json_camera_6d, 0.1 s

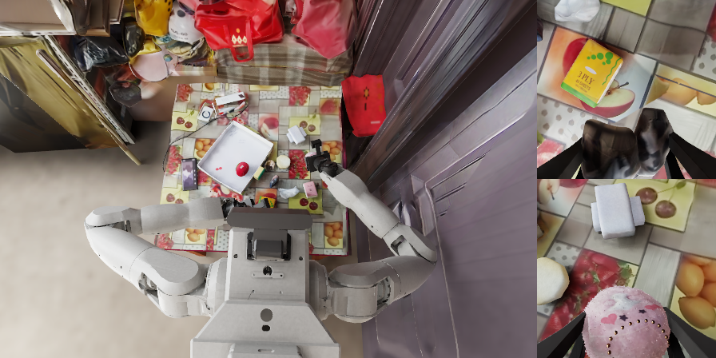R 208 -102 1429, -19 -34 92, 96 -28 9, 62. L -55 152 1352, 40 17 90, 31 90 -31, 55. Camera 1416, 0 -32 -95
{"right": {"position": [0.208, -0.102, 1.429], "rotation": [-0.225, -0.897, -0.382, 0.956, -0.279, 0.093], "gripper": 0.062}, "left": {"position": [-0.055, 0.152, 1.352], "rotation": [0.863, -0.400, -0.308, 0.308, 0.901, -0.306], "gripper": 0.055}}

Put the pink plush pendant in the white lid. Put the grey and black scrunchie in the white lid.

{"right": {"position": [0.205, -0.097, 1.431], "rotation": [-0.225, -0.901, -0.372, 0.954, -0.281, 0.102], "gripper": 0.050}, "left": {"position": [-0.072, 0.126, 1.362], "rotation": [0.864, -0.401, -0.306, 0.316, 0.903, -0.292], "gripper": 0.039}}
